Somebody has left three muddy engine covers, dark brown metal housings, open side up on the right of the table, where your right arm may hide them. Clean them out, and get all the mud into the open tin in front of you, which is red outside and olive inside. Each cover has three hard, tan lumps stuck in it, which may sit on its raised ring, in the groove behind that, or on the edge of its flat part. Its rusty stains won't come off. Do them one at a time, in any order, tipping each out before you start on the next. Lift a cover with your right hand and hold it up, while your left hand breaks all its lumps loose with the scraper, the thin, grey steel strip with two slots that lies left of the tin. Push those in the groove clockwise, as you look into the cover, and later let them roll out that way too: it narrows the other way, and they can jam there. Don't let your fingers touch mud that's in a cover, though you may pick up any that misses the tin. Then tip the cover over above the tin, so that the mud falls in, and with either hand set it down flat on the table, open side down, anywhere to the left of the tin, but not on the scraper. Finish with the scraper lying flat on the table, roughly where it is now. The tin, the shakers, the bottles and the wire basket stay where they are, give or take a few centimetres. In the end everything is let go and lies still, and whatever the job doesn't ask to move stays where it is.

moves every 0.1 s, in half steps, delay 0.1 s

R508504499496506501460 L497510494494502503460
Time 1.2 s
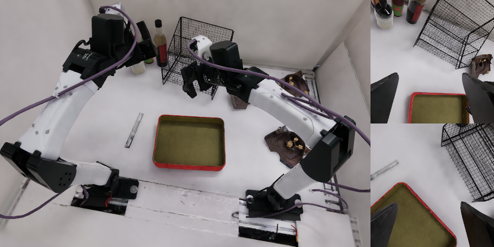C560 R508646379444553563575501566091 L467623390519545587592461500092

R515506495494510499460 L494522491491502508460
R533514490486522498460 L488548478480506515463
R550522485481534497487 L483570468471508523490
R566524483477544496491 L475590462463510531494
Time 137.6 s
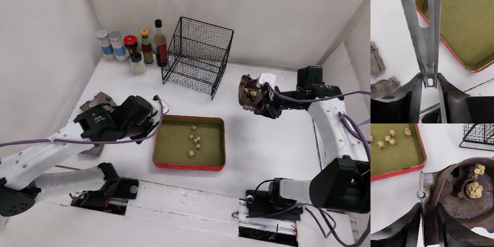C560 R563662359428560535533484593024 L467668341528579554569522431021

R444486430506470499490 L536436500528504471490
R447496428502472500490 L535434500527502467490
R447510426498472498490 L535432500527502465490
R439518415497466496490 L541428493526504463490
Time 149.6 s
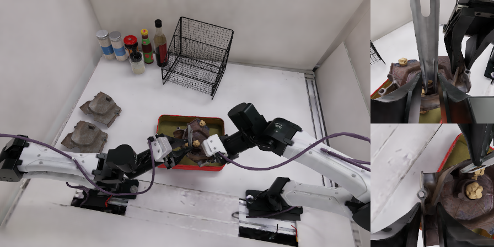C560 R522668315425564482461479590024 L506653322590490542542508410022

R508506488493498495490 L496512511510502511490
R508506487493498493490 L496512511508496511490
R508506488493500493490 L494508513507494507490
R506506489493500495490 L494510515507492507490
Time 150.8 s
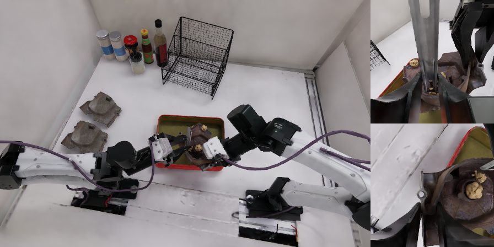C560 R524670312429567478459485590024 L505655324591493540541516410021

R490490512505502505490 L502496498
R491490510505500505490 L503496495
R493492509505500505490 L503496493497504496490
R493492509505500505490 L503496491497506496490
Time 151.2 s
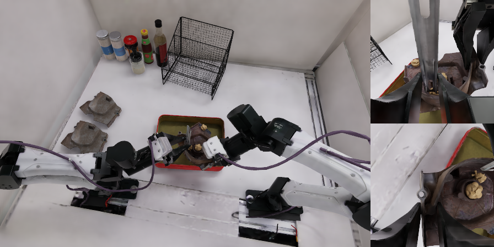C560 R523670312428566479459485590024 L504655324591492542542516411021

R493492507505500503490 L503494491497506496490
R495494505 L505498491498506498490
R496494503 L505500491498506498490
R497496505 L505500493
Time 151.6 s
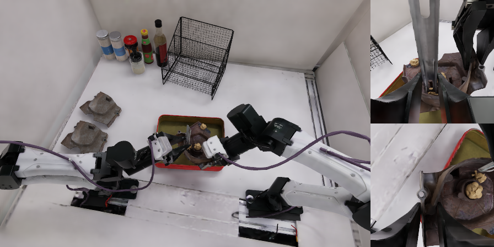C560 R523670313428566479460484590024 L504655324590492542543515411021

R498496502 L503498493
R498496502 L503498493
R498496502 L501498496
R500496502
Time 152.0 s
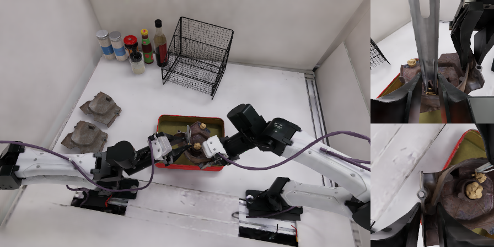C560 R523670313427566480460483590024 L505655324591492541541514410022

R500496502
hold
hold
hold
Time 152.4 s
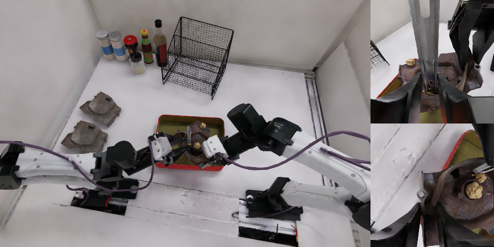C560 R523669313427565480460483590024 L505655324591492540541514410022

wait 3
L499490504493500497490
L497480507487500492490
L498458511478502490490
L501438508473504486490
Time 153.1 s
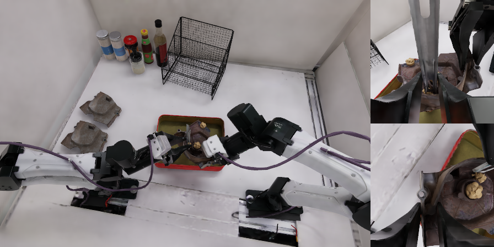C560 R523669314427566480460482590024 L504655324591492541541511410021

L523438492476518488490
L540452475478528490490
L538478471485528496490
L539498469488528498490
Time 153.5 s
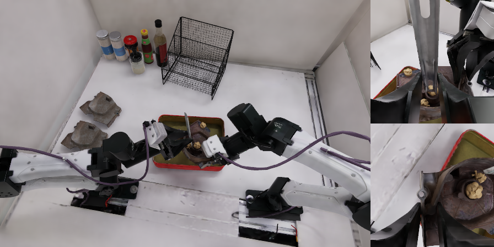C560 R523669314427566480460482590024 L506647324592490537537499407022

L534492472491526493490
L531486477492524489490
L523478482496518488490
L514482487498512488490
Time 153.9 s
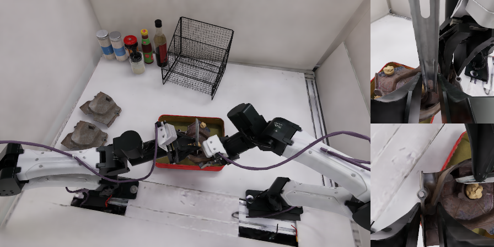C560 R523669314427566480460482590024 L512652321596495526526494404022

L507488493500508490490
L504496499501504492490
L503508504
L501510504
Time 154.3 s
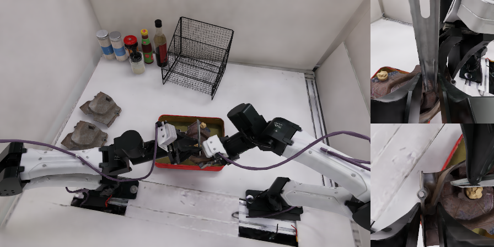C560 R523669313427566480460483590024 L513651320597492522522493403022

L501506504
L501502504
L501498504
L501498504
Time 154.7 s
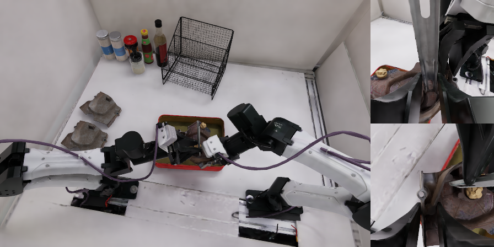C560 R523669313427566480460483590024 L513653320597492522521493403022

L501496504
L501496504
L501496504
hold
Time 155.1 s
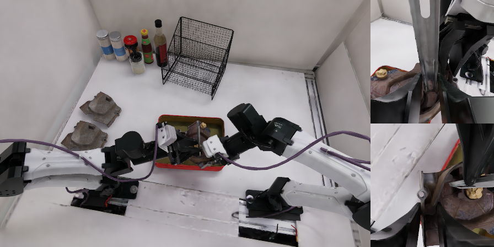C560 R523669313427566480460483590024 L513653320597492521521493402022

hold
hold
hold
hold
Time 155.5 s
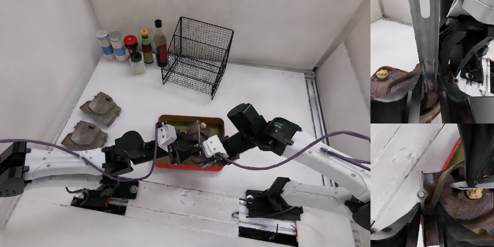C560 R523669313427566480460483590024 L513653320597491522521493403022

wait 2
L500502500507500503490
L502502502515498506490
L501500508522498509490
L501496516528496509490
L497492521522496509490
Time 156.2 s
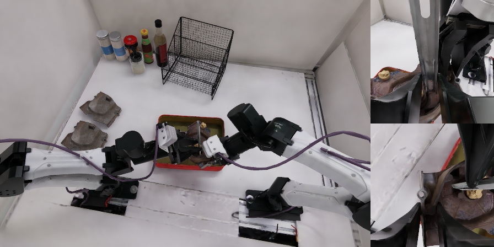C560 R523669313427566480460483590024 L513653321597491522522497402022

L498490523515498506490
L496488525511498504490
L498486525509498505490
L499486516507498505490
